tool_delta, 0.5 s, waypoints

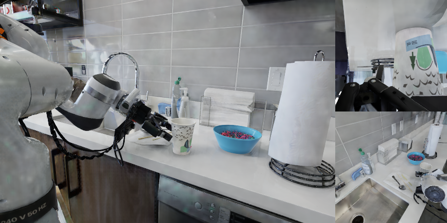R 28 230 648, 85 50 -15, 18 -1 98, 88. Camera 294, 1 22 98, 100 -3 0

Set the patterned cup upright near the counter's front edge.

R491506531499500498500
